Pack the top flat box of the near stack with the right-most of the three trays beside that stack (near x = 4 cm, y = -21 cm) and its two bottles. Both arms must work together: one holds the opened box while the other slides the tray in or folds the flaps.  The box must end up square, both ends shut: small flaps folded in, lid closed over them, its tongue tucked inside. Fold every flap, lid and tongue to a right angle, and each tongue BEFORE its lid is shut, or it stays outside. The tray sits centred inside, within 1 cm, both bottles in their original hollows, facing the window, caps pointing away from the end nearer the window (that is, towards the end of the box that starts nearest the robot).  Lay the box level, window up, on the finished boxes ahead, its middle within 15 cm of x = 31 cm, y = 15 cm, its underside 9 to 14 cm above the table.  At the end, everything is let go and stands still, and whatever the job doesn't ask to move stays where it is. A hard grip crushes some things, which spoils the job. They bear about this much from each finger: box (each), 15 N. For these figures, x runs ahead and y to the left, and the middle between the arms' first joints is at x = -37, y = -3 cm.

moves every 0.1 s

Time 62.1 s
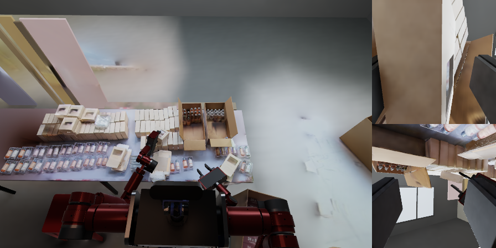C557 R527803365449538577417502444049e612793267 L452810428526551582529415544060e417791306

L493498487e488507492
L489502483
L489501483
L488496480
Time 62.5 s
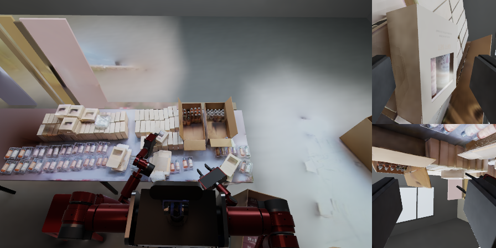C557 R527803365449538577417502444049e612793267 L448809421525551582529415544060e412794301

L486492476
L484488473
L483486472
L491492484
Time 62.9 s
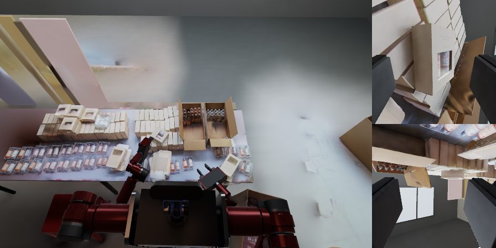C557 R527803365449538577417502444049e612793267 L442804411525552582529415544060e409797294

L498499496
hold
hold
hold
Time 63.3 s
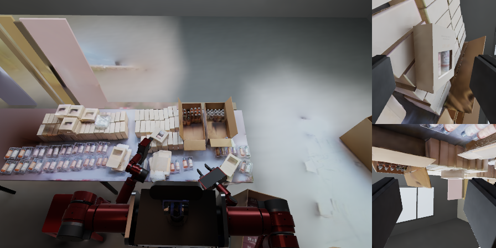C557 R527803365449538577417502444049e612793267 L442804411526552582529415544060e409797293

hold
hold
hold
hold
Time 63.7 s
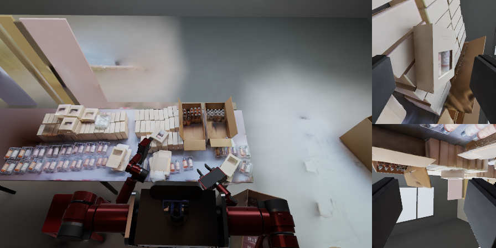C557 R527803365449538577417502444049e612793267 L442804411526552582530415544060e409797293

hold
hold
hold
hold
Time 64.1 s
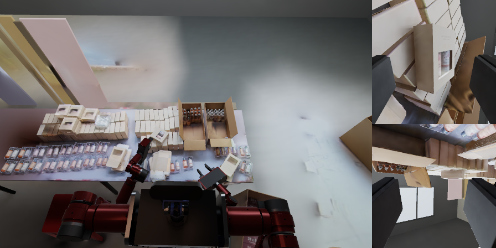C557 R527803365449538577417502444049e612793267 L442804411526552582530415544060e409797293

done
